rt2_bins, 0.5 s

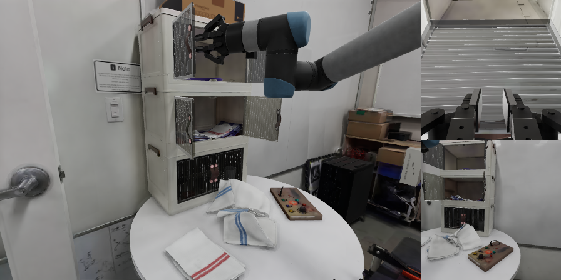R 703 149 678, 92 39 0, 0 0 -100, 20. Camera 130 501 538, 80 -55 -23, -57 -82 1

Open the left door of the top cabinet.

0 128 132 128 128 128 128 197
